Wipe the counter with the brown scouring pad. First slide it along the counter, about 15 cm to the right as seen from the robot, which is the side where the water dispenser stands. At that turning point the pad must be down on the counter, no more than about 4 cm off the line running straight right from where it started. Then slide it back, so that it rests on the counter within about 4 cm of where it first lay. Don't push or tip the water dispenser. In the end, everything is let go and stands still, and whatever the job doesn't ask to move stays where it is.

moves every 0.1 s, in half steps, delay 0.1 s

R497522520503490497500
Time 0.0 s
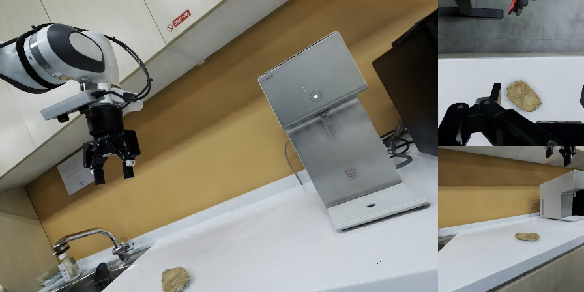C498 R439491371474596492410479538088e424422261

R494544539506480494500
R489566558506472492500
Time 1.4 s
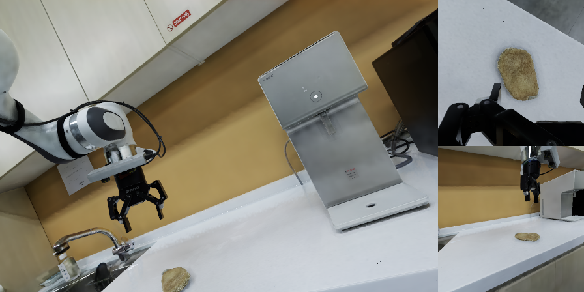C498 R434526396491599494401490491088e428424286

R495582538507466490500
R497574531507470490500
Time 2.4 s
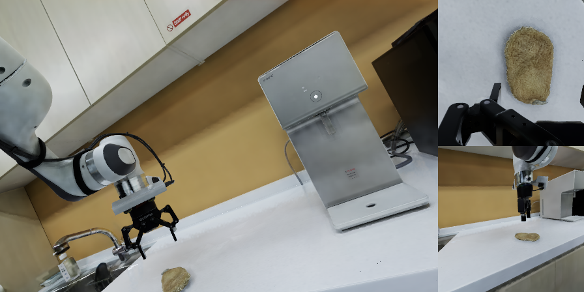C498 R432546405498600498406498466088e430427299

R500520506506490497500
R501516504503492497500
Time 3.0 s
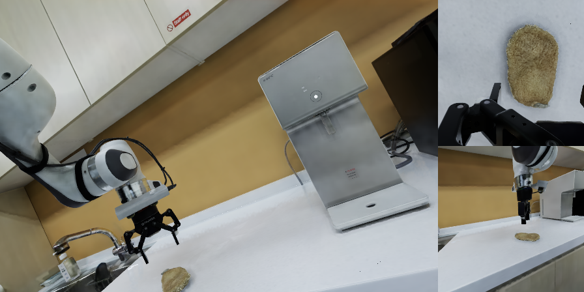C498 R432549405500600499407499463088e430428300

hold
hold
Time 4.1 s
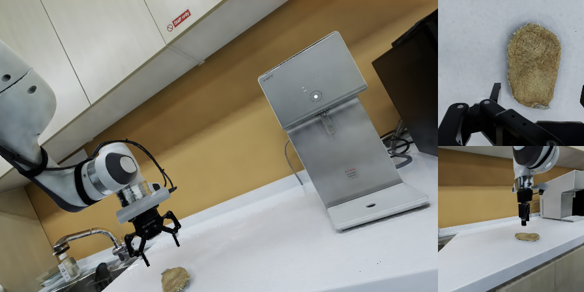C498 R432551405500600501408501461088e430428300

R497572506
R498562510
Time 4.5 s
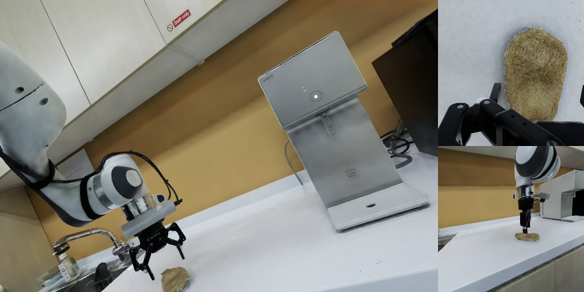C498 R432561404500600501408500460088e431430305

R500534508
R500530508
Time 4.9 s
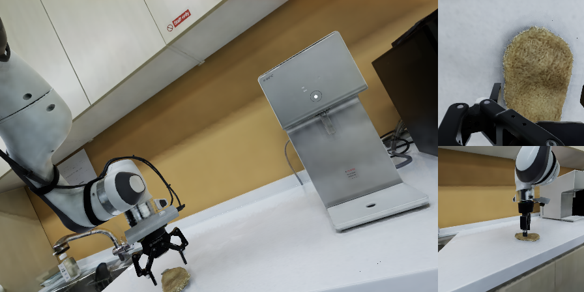C498 R432564405500600501408500460088e431431307

R501532507
R501528507
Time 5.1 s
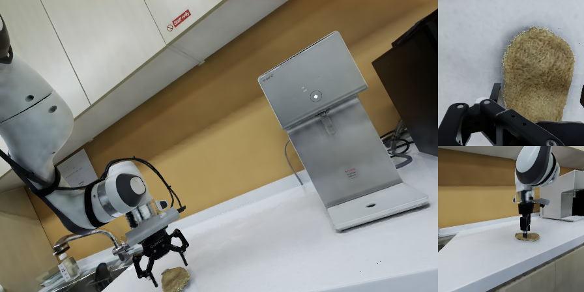C498 R432565405500600501409500460088e431432308

R503522509
R503516509
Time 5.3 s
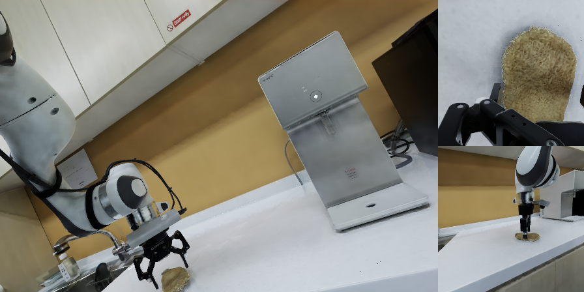C498 R432567405500600501409500459088e431432308

R503512509
R503512509
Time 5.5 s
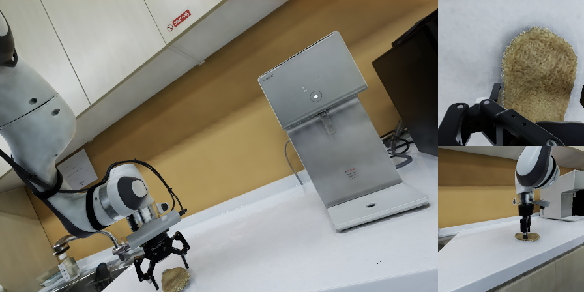C498 R432567405500600501409500459088e431432309

R503512509
R503512509
R503508509
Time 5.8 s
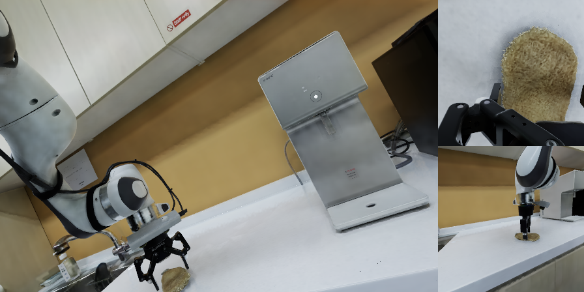C498 R432568405500600501408500460088e431432309

R503504509
R503500509
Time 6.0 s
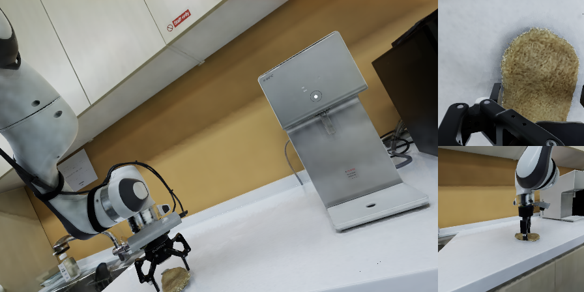C498 R432569405500600500408500461088e432433310

R503498506
hold
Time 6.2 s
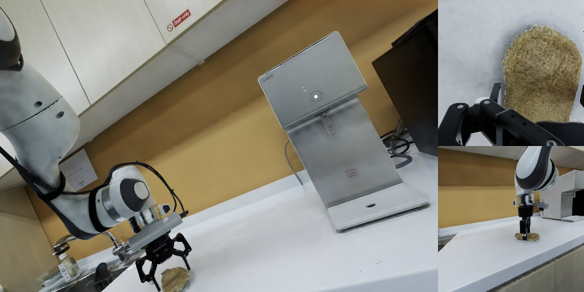C498 R432569405500600501408500461088e432433310

hold
hold
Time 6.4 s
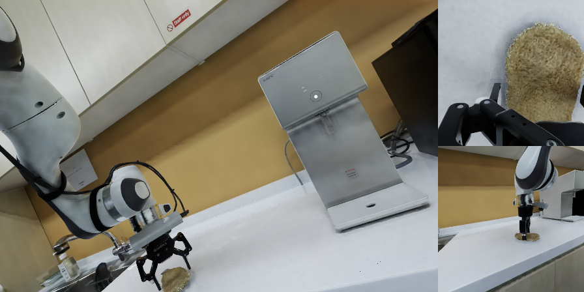C498 R432569406500600501408500461088e432433310

R497500497
R497500497
R497500497
R499500496
hold
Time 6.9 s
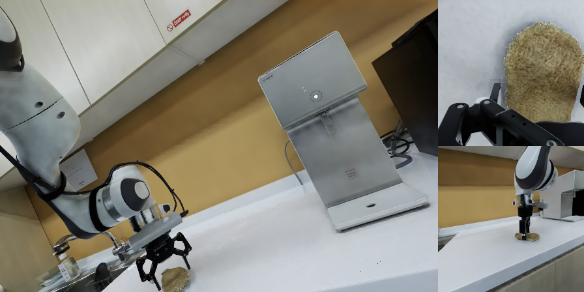C498 R432569406500600501408500461088e432433310

hold
hold
R500500497497498500460
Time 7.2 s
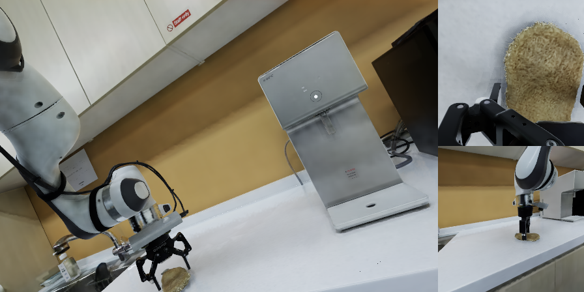C498 R432569406500600501408500461088e432433310

R500500497497498500460
R499500499500498500460
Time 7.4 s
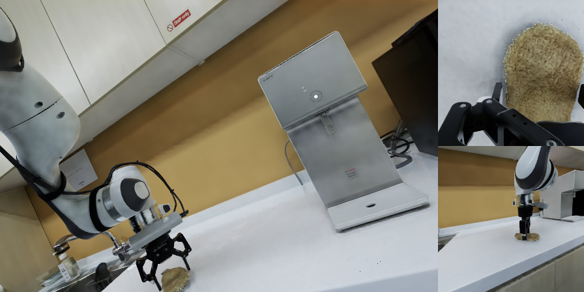C498 R432569406500600500408500461080e432433310

R500498500500498500460
R510502496500498500460
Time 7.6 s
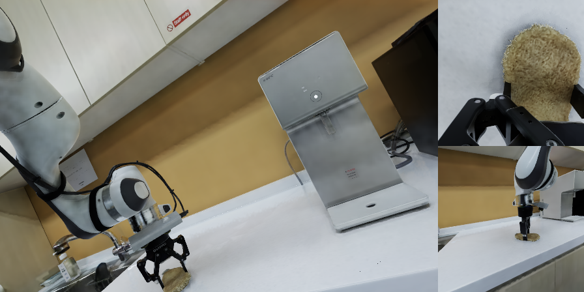C498 R432569406500600500408500461066e432433310

R520502492500498500460
R548502481500498500460
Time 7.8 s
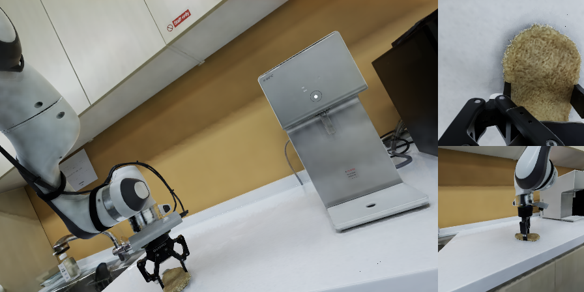C498 R432569406500600500408500461067e432433310

R573502469
R594502459
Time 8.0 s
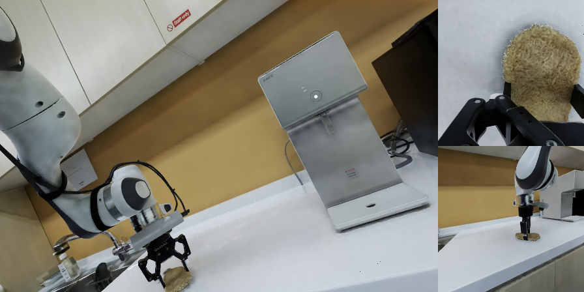C498 R433569406500600500408500461067e432433310

R606504448
R596506444
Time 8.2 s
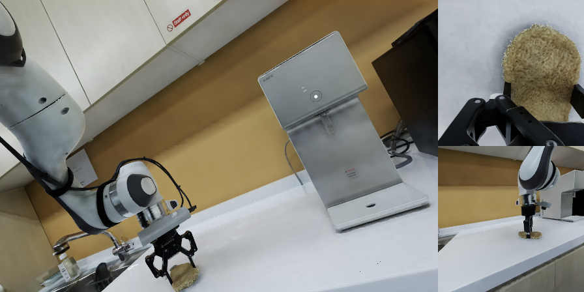C498 R441568405501600500408501461067e434433310

R592506440
R586504439
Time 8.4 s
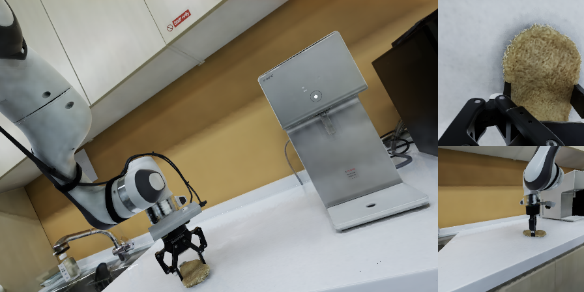C498 R449568402501600499408501461067e435433309

R579504441
R582504441
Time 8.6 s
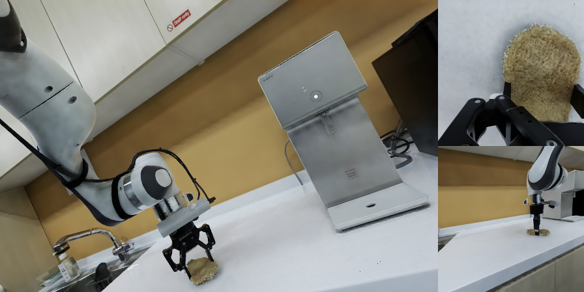C498 R455568400501600499408501460067e437432307

R582506441
R569506448
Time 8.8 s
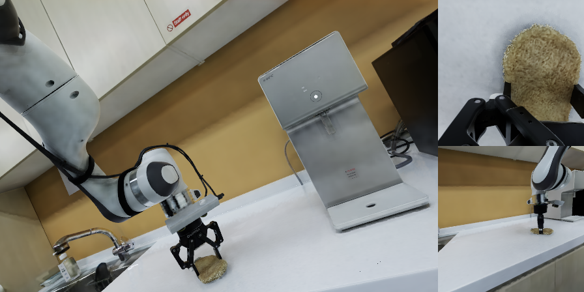C498 R461568397501600499408501460067e438432306

R553506454
R519506471
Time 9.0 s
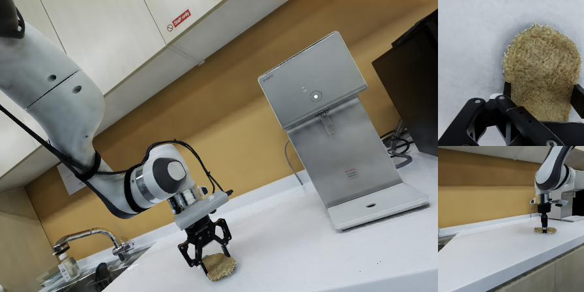C498 R467568394501600498408500460066e440431305

R492506483
R455504499
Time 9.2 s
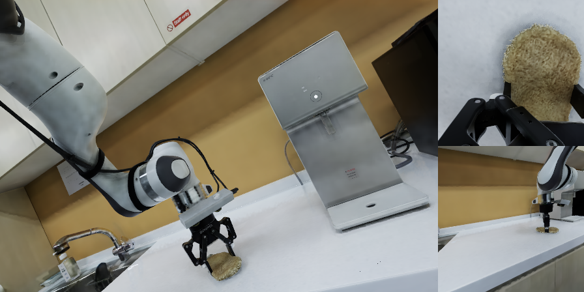C498 R469568393501600498408500460066e440431305

R428504511
R402502522
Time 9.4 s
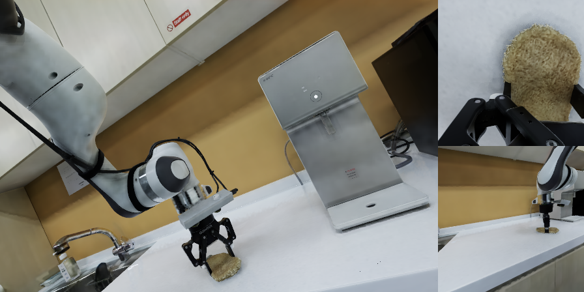C498 R469569393501600498408500460066e440431305

R389504529
R392506529
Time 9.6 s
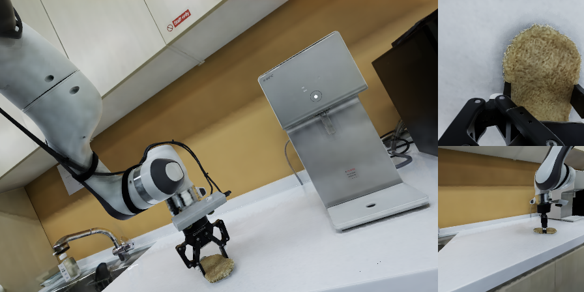C498 R462568395501600498409500459066e438431305

R400506529
R412506532
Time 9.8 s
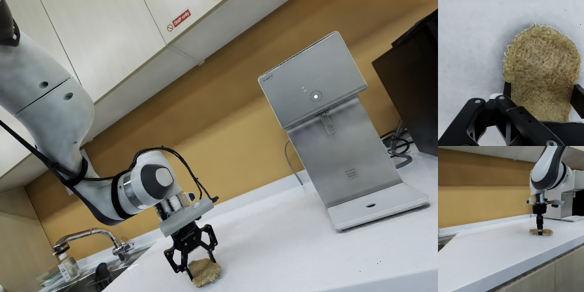C498 R453568397501600498409500459066e436431306

R422506534
R444506529
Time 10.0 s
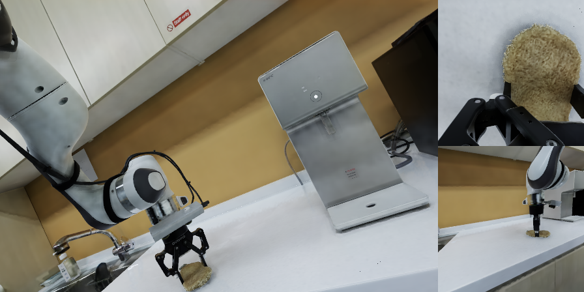C498 R447568399500600498409500459066e435431306

R453506529
R461506526
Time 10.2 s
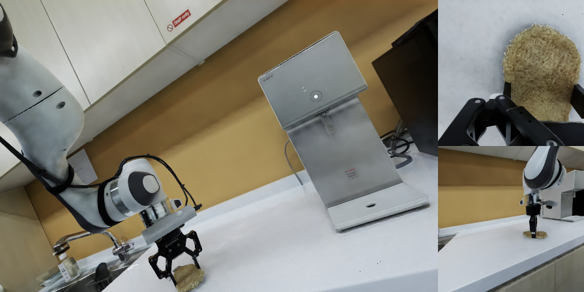C498 R442568400500600499409500459066e433432307

R461506526
R461506523
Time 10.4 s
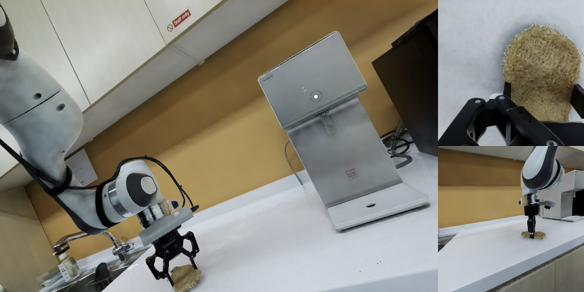C498 R440568401501600499409500459066e433432308

R466506519
R471506516
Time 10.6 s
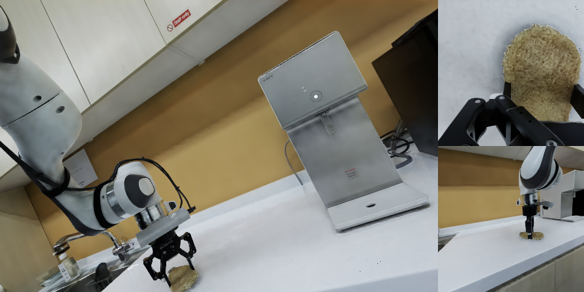C498 R438568403501600499409500459066e432432309

R473506515
R476506515
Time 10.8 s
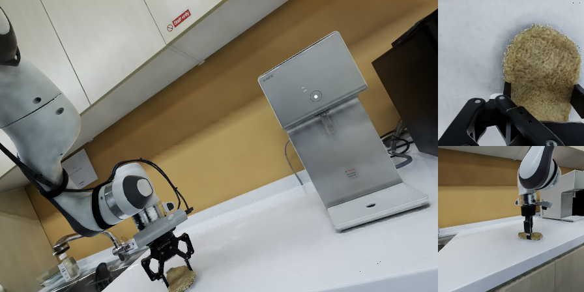C498 R436568403501600499409500459066e432433309

R473504515
R474504514
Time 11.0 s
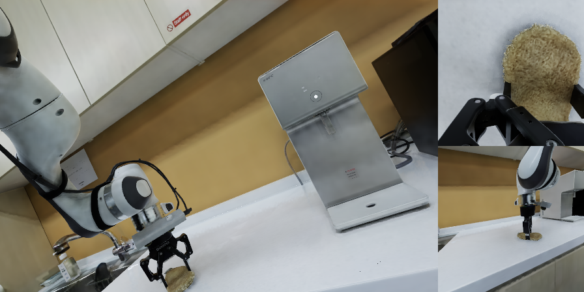C498 R435568404501600500409500459066e432433309

R480504511
R486504508
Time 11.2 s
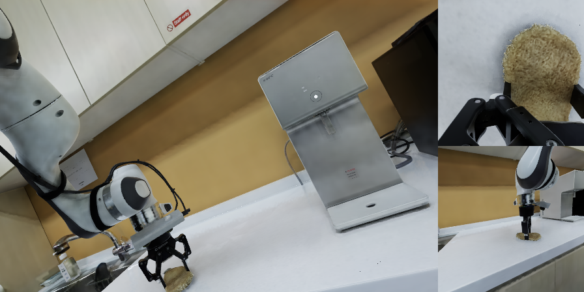C498 R434568405501600500409501459066e432433310

R491506505
R493504504
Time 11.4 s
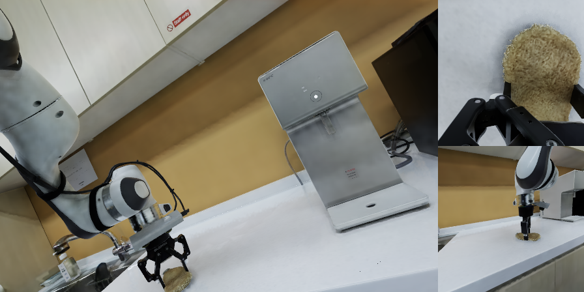C498 R433569405501600500409500459066e431433310

R493504504
R494502503
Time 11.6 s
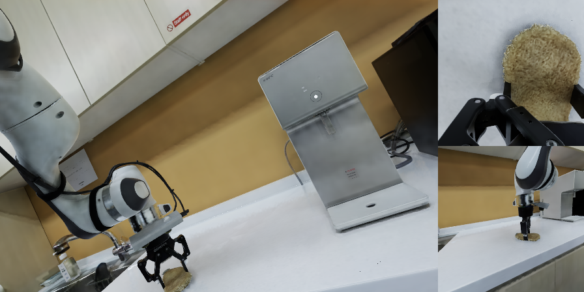C498 R432569405500600500408500460066e431433310

hold
hold
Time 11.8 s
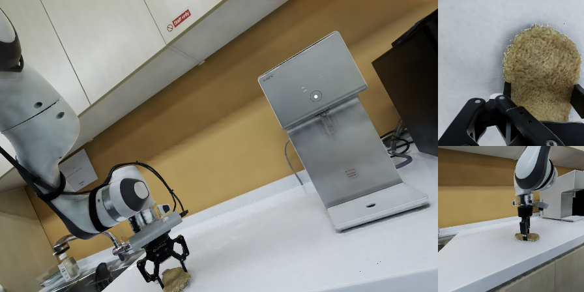C498 R432569406500600500408500460066e431433310

hold
hold
